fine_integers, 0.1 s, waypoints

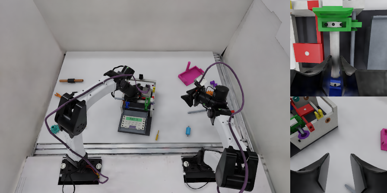R 316 -230 179, 69 67 -28, 69 -72 0, 38. L 325 27 111, -1 -58 -82, -98 15 -10, 16. Camera -170 -14 946, 53 -1 -85, -1 -100 0
31619,-23038,17907,-20465,-8193,-15370,3783,32499,2704,11113,17069,-20519,6443,1576

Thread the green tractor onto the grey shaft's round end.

31645,-23074,17896,-20495,-8173,-15333,3780,32465,2830,10880,17101,-20455,6454,0
